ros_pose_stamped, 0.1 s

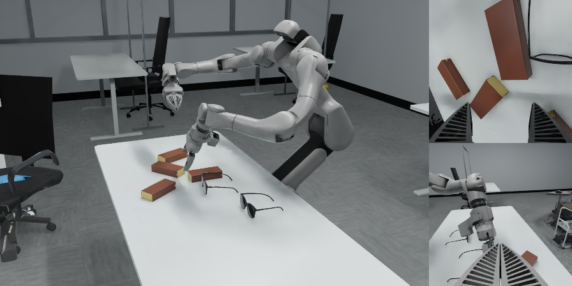R 482 -199 329, 14 93 -33, 99 -15 0, 0. L 479 -71 114, 16 -57 -81, 21 82 -53, 98. Camera 983 1685 861, -32 -88 -34, -94 35 0
right_pose: {position: {x: 0.4817, y: -0.1992, z: 0.3288}, orientation: {x: -0.621, y: -0.531, z: -0.437, w: 0.377}}
right_gripper: {position: 0.0000}
left_pose: {position: {x: 0.4792, y: -0.0714, z: 0.1137}, orientation: {x: 0.079, y: 0.947, z: -0.291, w: 0.111}}
left_gripper: {position: 0.0980}

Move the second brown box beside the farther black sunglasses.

right_pose: {position: {x: 0.4824, y: -0.1984, z: 0.3291}, orientation: {x: -0.621, y: -0.532, z: -0.437, w: 0.376}}
left_pose: {position: {x: 0.4892, y: -0.0968, z: 0.1163}, orientation: {x: 0.185, y: 0.949, z: -0.225, w: 0.117}}
left_gripper: {position: 0.0990}
